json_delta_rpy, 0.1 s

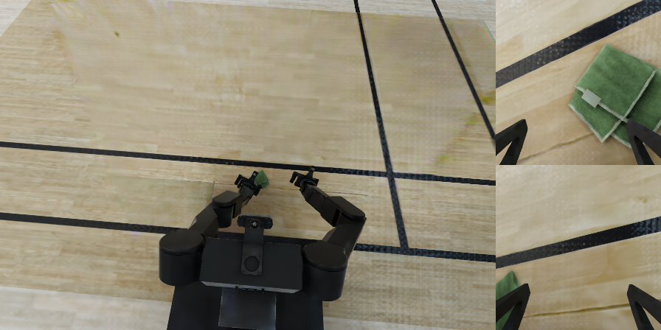R 569 -249 138, 77 7 -63, -12 -96 -26, 99. L 553 43 50, 73 -5 -68, -31 -91 -26, 99. Camera -117 9 1459, 48 3 -88, 9 -100 1

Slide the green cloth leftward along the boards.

{"left": {"position": {"x": -2.0, "y": 1.0, "z": -1.8}, "rotation": {"roll": 0.1, "pitch": 0.3, "yaw": -0.2}}}
